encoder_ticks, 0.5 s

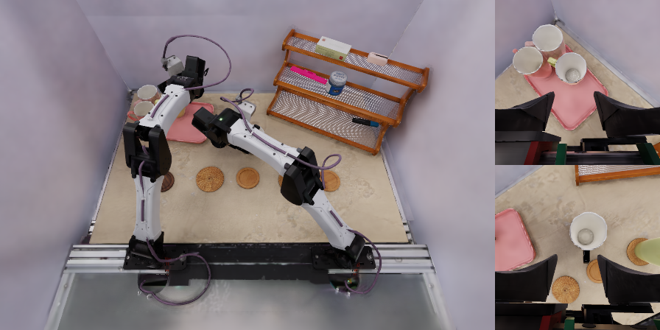R joints 53 141 139 -77 49 79, 394 32 135, 67 -36 -65, -51 -86 -4, 85. L joints -14 133 123 -40 -44 -40, 577 268 154, 61 56 -56, 67 -74 1, 85. Camera -109 11 851, 48 -1 -88, 0 -100 0
2646,3647,3629,1174,2606,2942,85,1890,3559,3445,1597,1552,1595,85

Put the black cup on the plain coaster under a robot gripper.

2649,3639,3614,1145,2637,2945,86,1895,3566,3451,1588,1556,1598,86
